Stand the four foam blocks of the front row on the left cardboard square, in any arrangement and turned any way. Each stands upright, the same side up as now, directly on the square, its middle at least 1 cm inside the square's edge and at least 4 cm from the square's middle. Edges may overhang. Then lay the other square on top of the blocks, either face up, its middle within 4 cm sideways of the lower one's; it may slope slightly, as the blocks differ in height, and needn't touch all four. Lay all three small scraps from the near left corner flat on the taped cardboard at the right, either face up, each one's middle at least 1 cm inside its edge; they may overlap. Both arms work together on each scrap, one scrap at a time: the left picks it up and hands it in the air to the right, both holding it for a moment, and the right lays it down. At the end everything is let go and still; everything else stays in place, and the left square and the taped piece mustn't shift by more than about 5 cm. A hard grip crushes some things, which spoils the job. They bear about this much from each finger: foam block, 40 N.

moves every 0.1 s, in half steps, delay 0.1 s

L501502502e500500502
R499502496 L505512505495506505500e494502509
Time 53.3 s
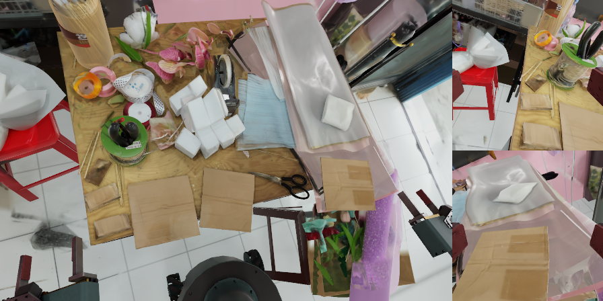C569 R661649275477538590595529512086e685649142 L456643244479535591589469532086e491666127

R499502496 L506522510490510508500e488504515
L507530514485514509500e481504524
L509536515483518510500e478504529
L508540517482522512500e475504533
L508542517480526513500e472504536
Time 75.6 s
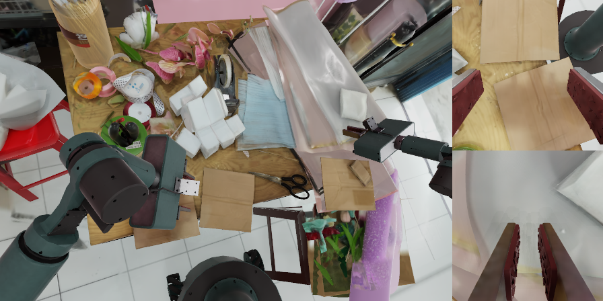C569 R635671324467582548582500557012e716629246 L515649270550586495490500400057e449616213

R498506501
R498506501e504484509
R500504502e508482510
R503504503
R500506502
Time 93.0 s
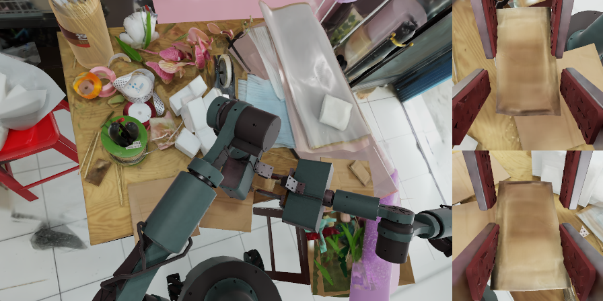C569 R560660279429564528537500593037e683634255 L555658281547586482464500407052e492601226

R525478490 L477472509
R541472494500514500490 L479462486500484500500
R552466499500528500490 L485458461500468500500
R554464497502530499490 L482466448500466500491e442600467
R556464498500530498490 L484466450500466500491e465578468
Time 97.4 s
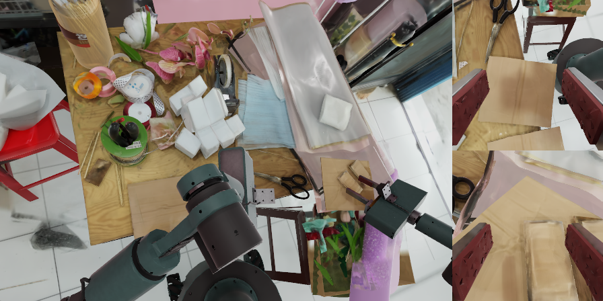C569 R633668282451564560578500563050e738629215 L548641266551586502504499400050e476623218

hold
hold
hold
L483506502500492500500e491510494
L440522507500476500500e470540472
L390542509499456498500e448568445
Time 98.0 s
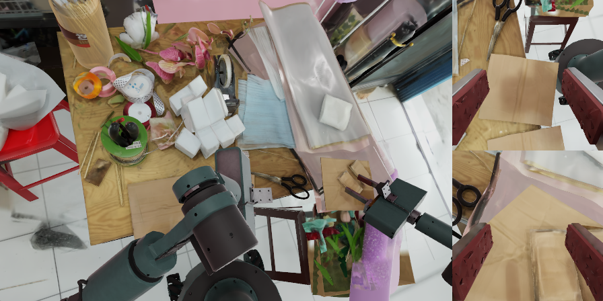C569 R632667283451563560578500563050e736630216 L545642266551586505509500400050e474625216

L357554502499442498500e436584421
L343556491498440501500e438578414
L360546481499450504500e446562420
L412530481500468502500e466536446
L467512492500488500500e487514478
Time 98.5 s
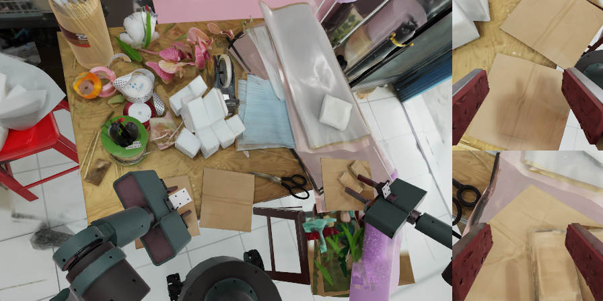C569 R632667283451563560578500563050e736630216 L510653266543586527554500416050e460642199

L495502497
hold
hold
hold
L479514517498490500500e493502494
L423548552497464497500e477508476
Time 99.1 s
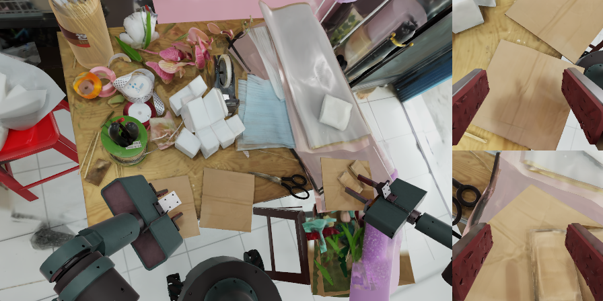C569 R632667283451563560578500563050e736630216 L507655266542586529557500418050e457644195

L353582580497440497500e460516455
L304602578498430500500e454514445
L300596554501438504500e458512446
L360564524500462506500e472506464
L443526506500486502500e489502485
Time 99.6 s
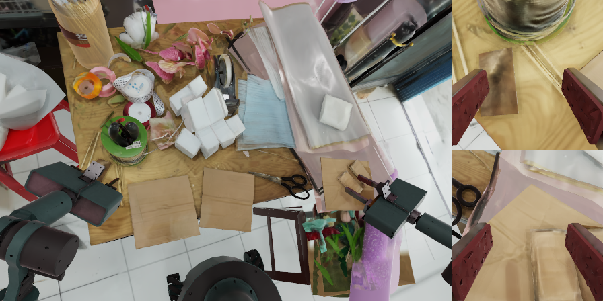C569 R632667283451563560578500563050e736630216 L465676282522587545590499457050e449647185

L492504500
hold
hold
hold
L501502502500498500461
L501502504500498500461
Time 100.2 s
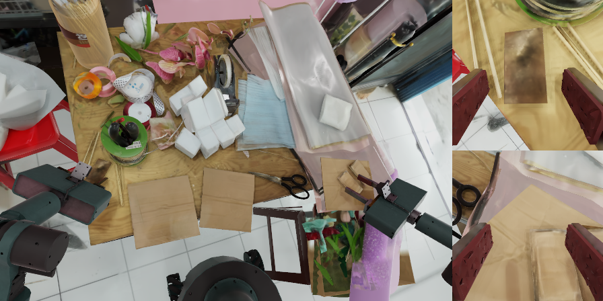C569 R632667283451563560578500563050e736630216 L461678283520587546592499461042e448647183

L501502504502500500477
L501500504502500500494
L503502505
L503502505
L501502504
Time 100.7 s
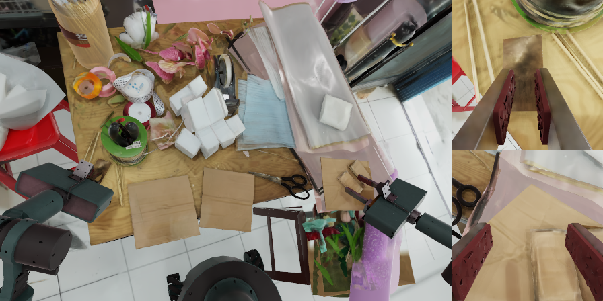C569 R632667283451563560578500563050e736630216 L462678284520586547592500461013e448647184

L501502504
L501502504
L501502504
L503502505
L503500505
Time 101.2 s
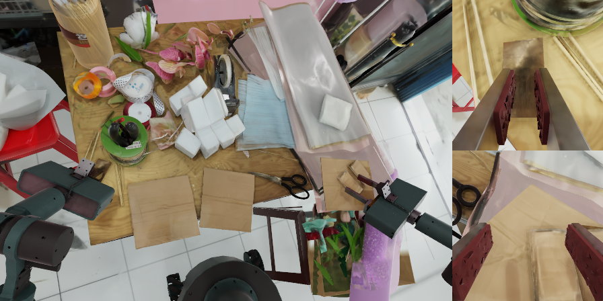C569 R632667283451563560578500563050e736630216 L462679285520586546592499462012e449647184

L501502504
L500502506
L503502505
L503502505
L501502504
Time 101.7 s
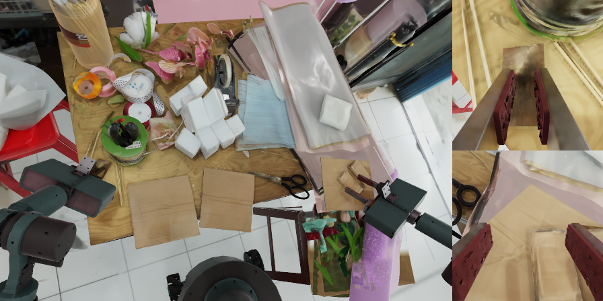C569 R632667283451563560578500563050e736630216 L462679286520586547592499462012e449647185

hold
L500502502
L500504500
L500506500
L502506500
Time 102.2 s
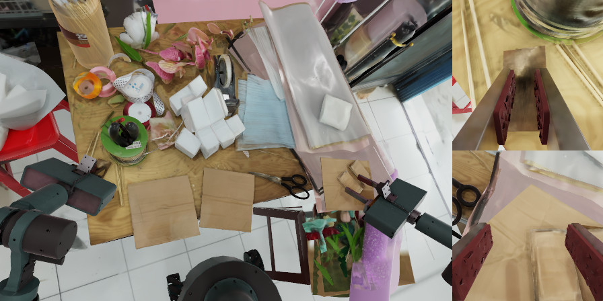C569 R632667283451563560578500563050e736630216 L462680287520586547592499462012e450647186

L500506500
L500506500
L500504500
L500506500
L500506500
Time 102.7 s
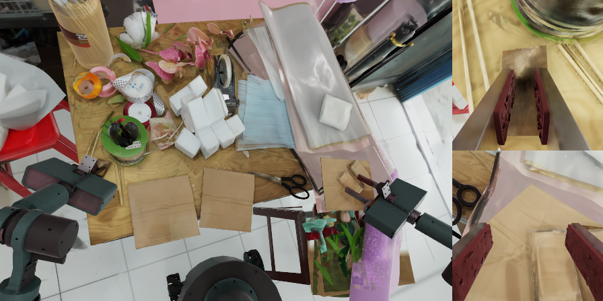C569 R632667283451563560578500563050e736630216 L463681287520586547592500462012e450647185

L500506500
L500506500
L500500500
L500500500
hold
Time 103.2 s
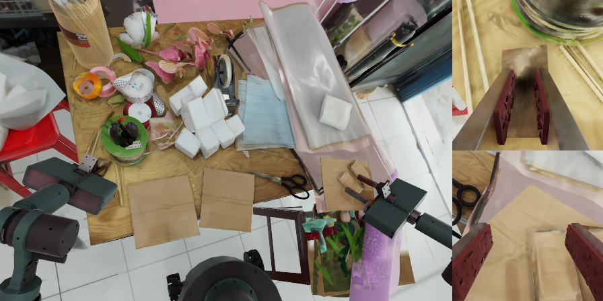C569 R632667283451563560578500563050e736630216 L463681288520586548592500462012e450647185

hold
L506502491
L510500484
L511502480
L513504481
L507502487
L501490496
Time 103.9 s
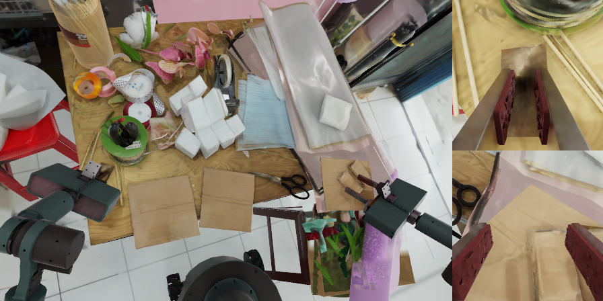C569 R632667283451563560578500563050e736630216 L465681284519586548592501461012e451649183

L500478498
L493464480500500500537
L487454462500500500537
L491474477500500500522
L497496495
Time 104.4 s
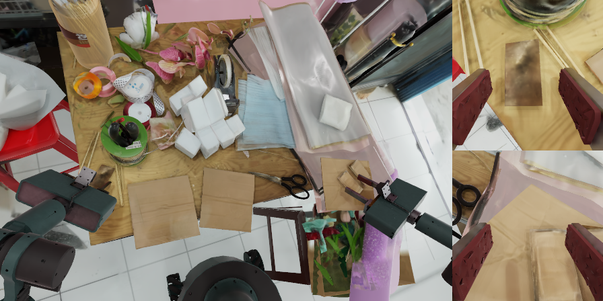C569 R632667283451563560578500563050e736630216 L464674279520586547592500461047e449649182

hold
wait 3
L500504500
L500506500
L499506498
L499506498
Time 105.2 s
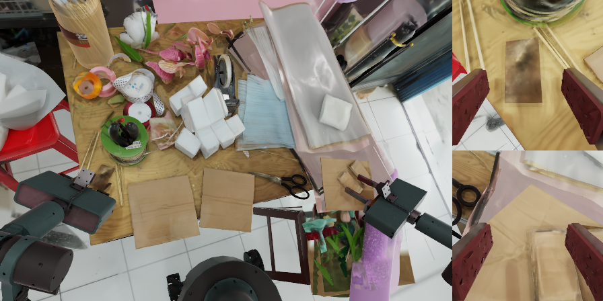C569 R632667283451563560578500563050e736630216 L464675279520586547592500461049e448649181

L498506500
L500506500
L499506498
L499508498
L498508500
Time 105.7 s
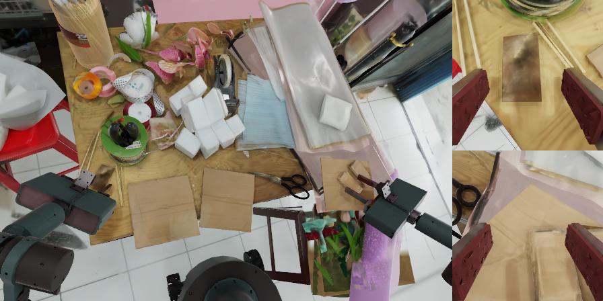C569 R632667283451563560578500563050e736630216 L464676278520586547592499461049e449649180

L498506500
L500506498500498500500
L499506498
L498506500
L498506500
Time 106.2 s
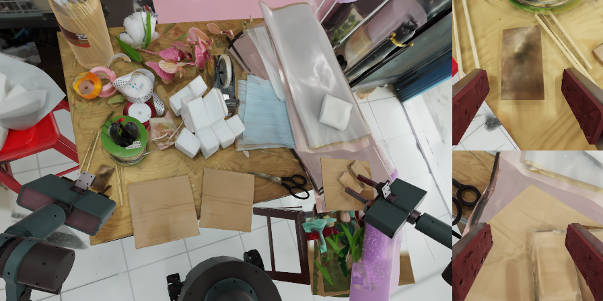C569 R632667283451563560578500563050e736630216 L463678278520586547592500462049e449650179

L500506498
L500506498
L499506498
L498506500
L498508500
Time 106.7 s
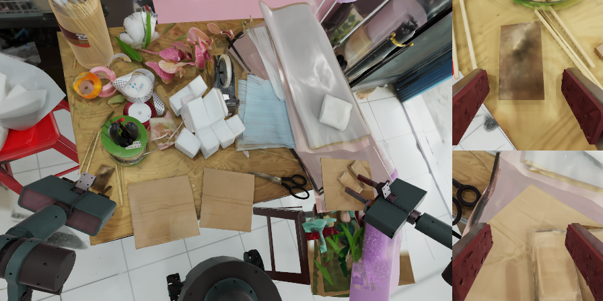C569 R632667283451563560578500563050e736630216 L463680278520586547593499462049e449651178

L499506498
L500506500
L500506500
L500506500
L500506500
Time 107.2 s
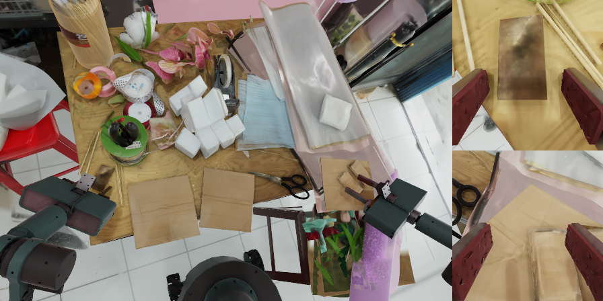C569 R632667283451563560578500563050e736630216 L463681278520586547593499462049e449651177

L500504500
L500506500
L500506500
L500506500
L500500500
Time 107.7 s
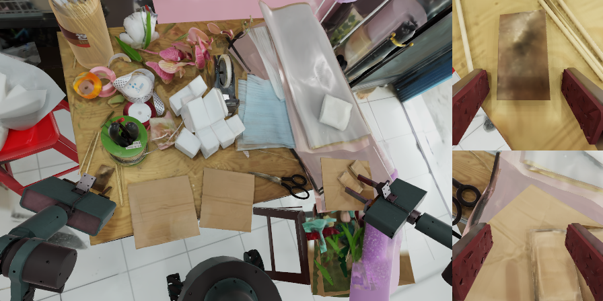C569 R632667283451563560578500563050e736630216 L463682278520586547593500462049e449651177

L500500500
L500502498
L500498498
hold
L500500498500500500471
L500500498500500500471
L500500500500500500485
L500500500500500500491
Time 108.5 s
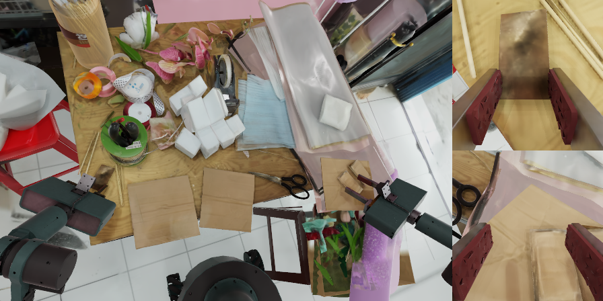C569 R632667283451563560578500563050e736630216 L463682278519586548593500463030e449652177

L500500500500500500491
L500500500500500500491
L500488500
L500476500
L525466484500516500490
L552458468500532500490
L559456464500536500490
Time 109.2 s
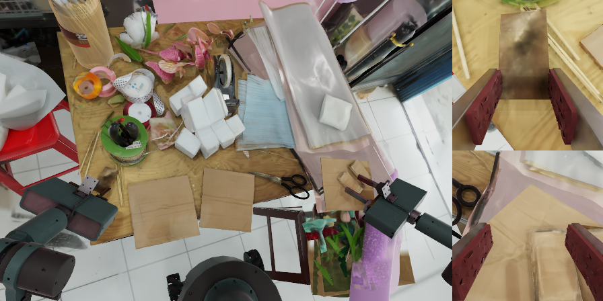C569 R632667283451563560578500563050e736630216 L467678275523586545589499455030e448650178

L559456464500536500490
L557456465500536500490
L557456465500536500490
L532474481500518500490
L507494498
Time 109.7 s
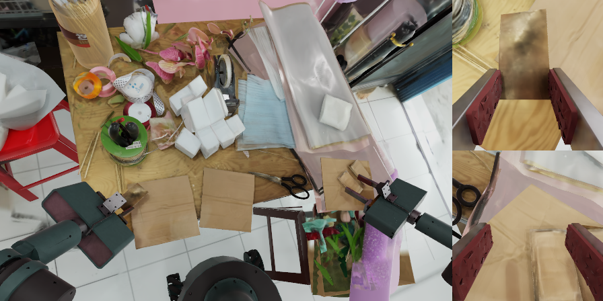C569 R632667283451563560578500563050e736631216 L482666265537586535570500428030e445647181

hold
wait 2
R485502502500496502500e492508508
R442504510497490503500e460530535
R384498516495482505500e418550572
R334482513496470507500e381550602
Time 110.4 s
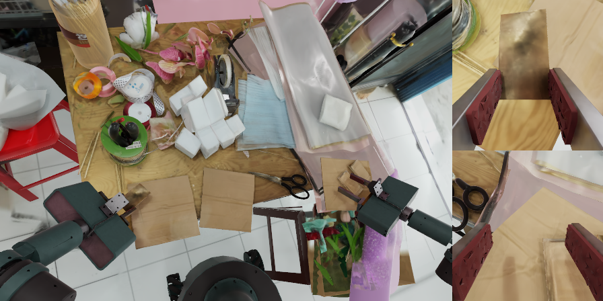C569 R623668284448564556574502567050e729634222 L483665265537586535569500428030e445647182

R302464499499460506500e357532616
R294446480501456502500e343506619
R311436464504456499500e349480606
R354442458507462496500e376468580
R413462469507476496500e424474547
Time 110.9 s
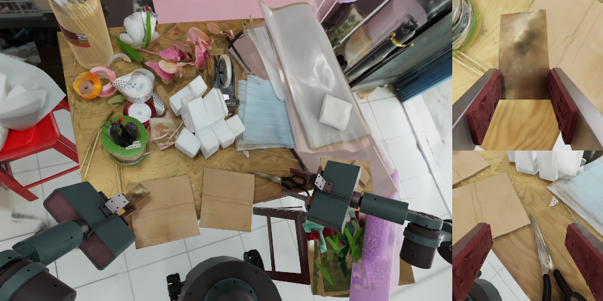C569 R574657279430564533544502590050e695638248 L483665265537586535569500428030e445647182

R468486488502490499500e471490515
R496496499
hold
hold
hold
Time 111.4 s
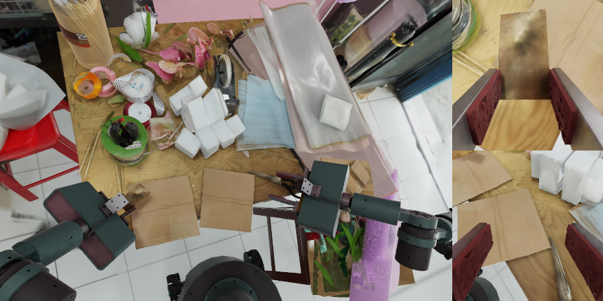C569 R566654277429564529537499593050e686635254 L483665265537586535569500428030e445646182

L504500501500504500490e501498504
L519502507499510498490e505496514
L539506516497516497490e512492526
L560508524497522495490e521488538
L575508528498528493490e527482548
L590504527498536493490e531474557
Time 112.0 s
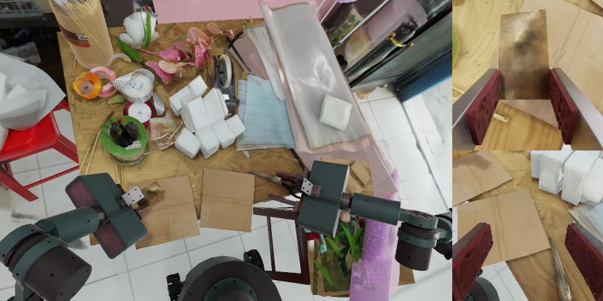C569 R566654277429564529537499593050e686635254 L492668269544586527558496419030e449644188

L600500528498540493490e536466567
L607498525498542493490e542458571
L612492523498544493490e547450574
L611488518499544496490e551442573
L608484513501544496490e554434570
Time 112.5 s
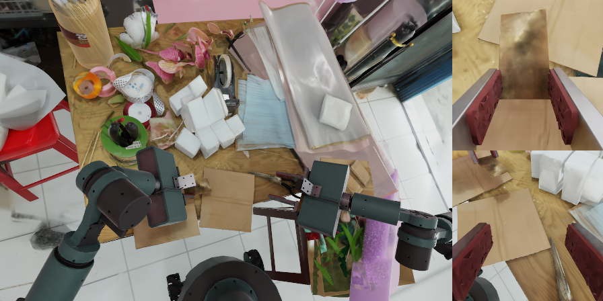C569 R566654277429564529537499593050e686635254 L520668275555583504521491403030e459633206

L598482511501542496490e556428564
L589480508502538499490e557424558
L579478508504534501490e557422550
L566478509506532501490e559422542
L553478510505526503490e556424533
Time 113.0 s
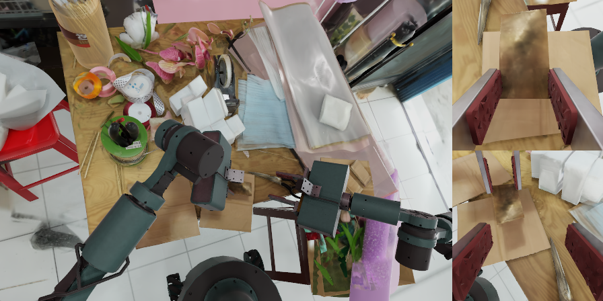C569 R566654277429564529537499593050e686635254 L545665277554583485483493402030e474614222

L543478511507522504490e551428526
L532478512507518504490e545436518
L522480512507514504490e540444512
L518482511507510504490e531456508
L510488509505506503490e524468504
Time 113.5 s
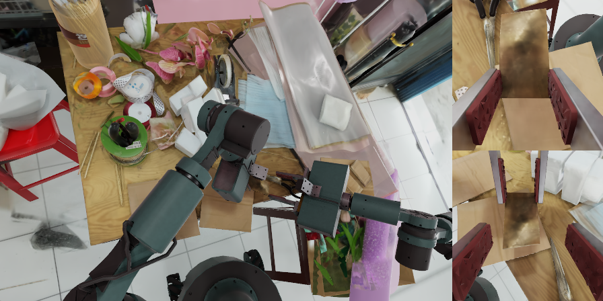C569 R566654277429564529537499593050e686635254 L554660280548586481466498406030e487598227

L507492506e514482502
L501496502e506492500
hold
hold
hold
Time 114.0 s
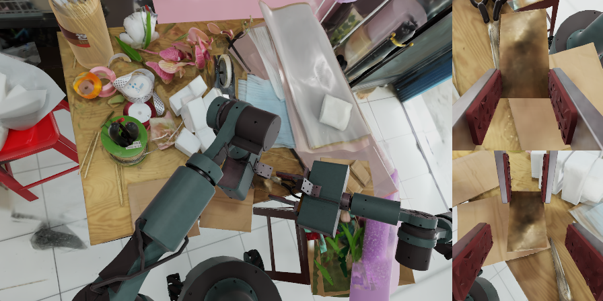C569 R566654277429564529537499593050e686635254 L555659281547586481464500407030e490594228

hold
R493508502
R486518505
R484520504
R486518505e496492507 Le509520496
R485518502e496490509 Le510524494
R484518504
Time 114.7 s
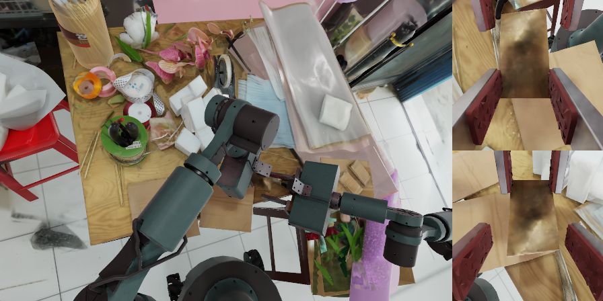C569 R563659277429564528537500593050e684636254 L554658281547586482464500407030e490595228

R491510502500500500468
R498502500500502500468
R500500500500500500482
R500500500500500500490e504490507
R500500500500500500490e504490507 Le509514496
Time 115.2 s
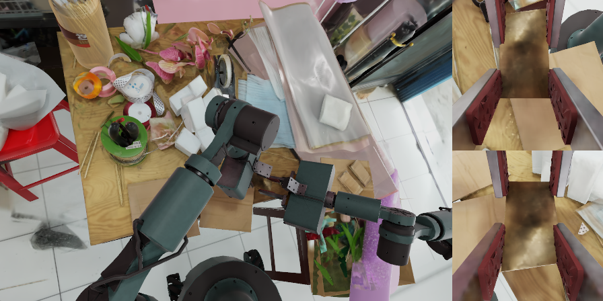C569 R561660278429564529537500593029e683635254 L555658281547586482464500407030e490596227

R500500500500500500490 Le511514497
hold
hold
hold
hold
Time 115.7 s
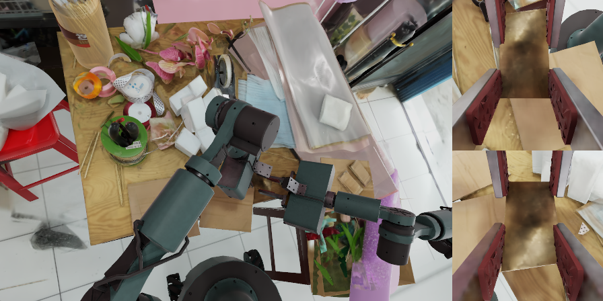C569 R561660278429564529537500593029e684634255 L555658281547587482464500407030e491598227

L500500500500502500521
L500500500500502500521
R512488495 L488486505500500500510
R523478489 L477472511e496490501
R533478494500514500490 L486464507500484498509e466528495
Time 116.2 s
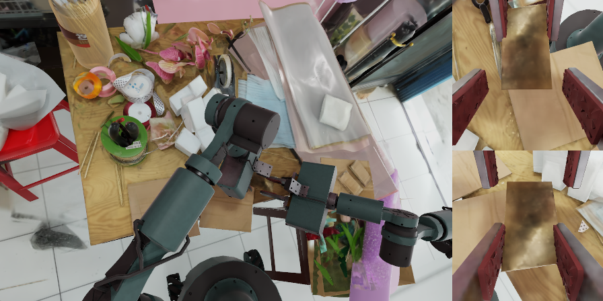C569 R563659277429564528537500593029e684634255 L553656281547586481463500407051e490598227

R537478501500528500490 L498460501500468498509
R535478499500530500490 L496464501502466499500
R535476499502530500490 L495464503502466499500
R535478499502530500490 L496462501500466498500
R536478497500530500490 L498460501503466497500
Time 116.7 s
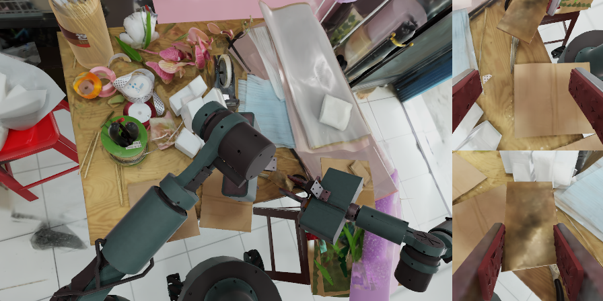C569 R574652278439564546560499580029e684637252 L552644282552586497492501400060e480606225

R519488497500516500490 L499478504502482499500e493518494
R502496499 L497498503e507508498
hold
hold
hold
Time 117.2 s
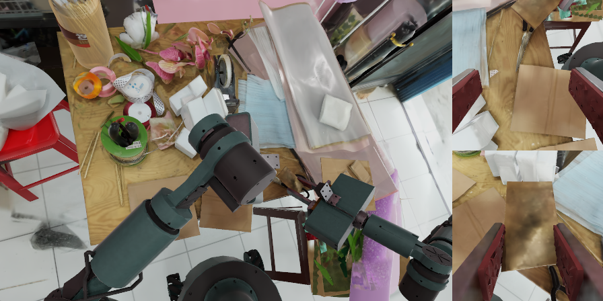C569 R577650277443564552568500573029e683639250 L552640282552585504505502400060e477609224

R512508503500502500490e510506492
R540528512497508503490e548518473
R580550518494512507490e594528446
R617566518494516507490e630526420
R642570510497518503490e648510400
R652564496500514498490e650486392
